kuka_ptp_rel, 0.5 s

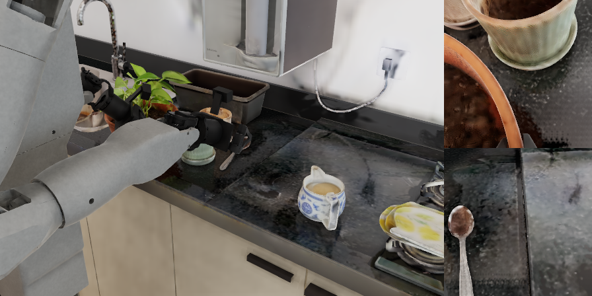R joints 32 -3 -3 125 -5 -27 0, 438 -254 151, 92 -2 -40, -3 -100 -2, 89. L joints -16 20 -30 -122 -13 50 15, 397 5 100, 60 -40 -69, -69 -70 -19, 9. Camera -400 -844 660, 71 53 -47, 60 -80 0

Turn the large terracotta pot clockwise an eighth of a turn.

L: PTP_REL {A1 2.15, A2 10.67, A3 0.56, A4 -0.72, A5 0.65, A6 -9.13, A7 14.30}
L: GRIP(0.0)
